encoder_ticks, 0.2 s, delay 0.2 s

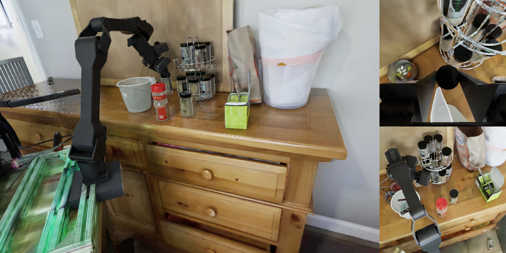R joints 56 116 112 -60 23 39, 326 361 118, 54 10 -84, 20 -98 1, 40. Camera 134 -593 347, 25 85 -46, 94 -32 -9
2681,3373,3318,1362,2305,2490,40

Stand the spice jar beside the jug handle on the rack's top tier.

2660,3324,3385,1308,2252,2373,34
